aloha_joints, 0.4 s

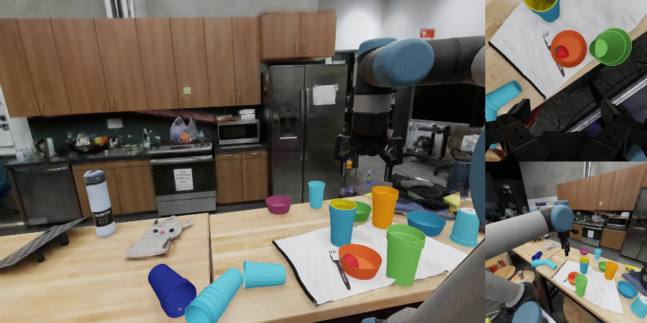R joints -205 -116 106 -81 -89 18, 330 1 326, 2 1 -100, -67 -74 -2, 85. Camera -152 428 540, 93 -24 -27, -26 -96 -6
[-3.572, -2.033, 1.853, -1.406, -1.556, 0.306, 1.00]

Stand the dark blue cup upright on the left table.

[-3.314, -1.991, 1.906, -1.533, -1.558, 0.455, 1.00]
